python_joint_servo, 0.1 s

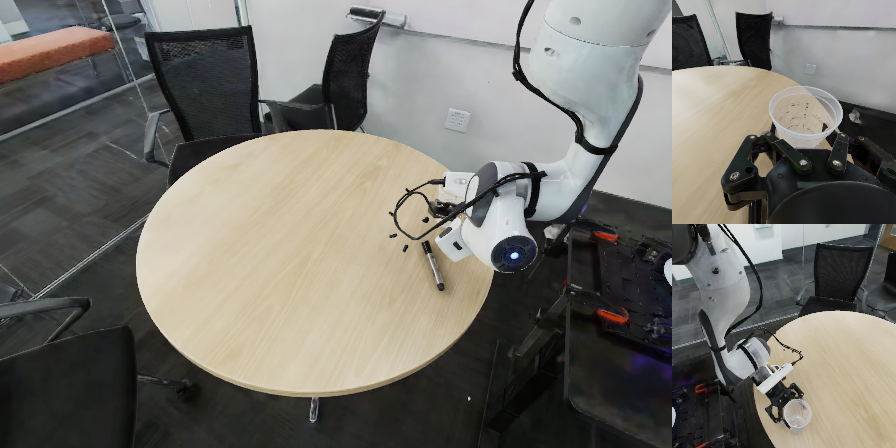R joints 18 46 -9 -133 -100 124 -1, 449 -125 68, 35 -82 -46, -92 -38 -2, 82. Camera 433 590 636, 31 -64 -70, -90 -44 1
arm.servo_j([0.320, 0.799, -0.157, -2.322, -1.751, 2.164, -0.012])
arm.gripper.move(0.082)

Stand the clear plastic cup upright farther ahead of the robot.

arm.servo_j([0.319, 0.680, -0.165, -2.397, -1.730, 2.173, -0.086])
